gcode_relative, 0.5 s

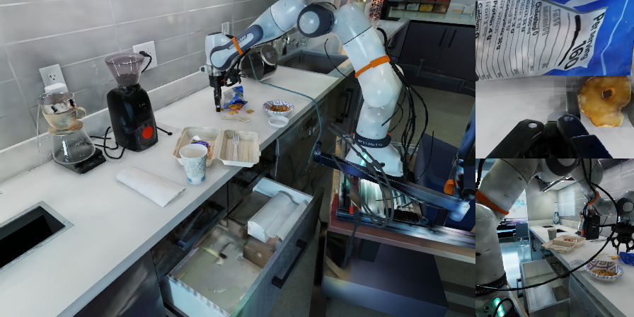R 691 -142 12, -2 2 -100, -33 94 2, 37. Camera 173 1139 630, 26 -79 -56, -95 -31 0

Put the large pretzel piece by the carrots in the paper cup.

G91 G1 X0.2 Y-0.3 Z20.2 A0.0 B0.0 C0.0 S36.8
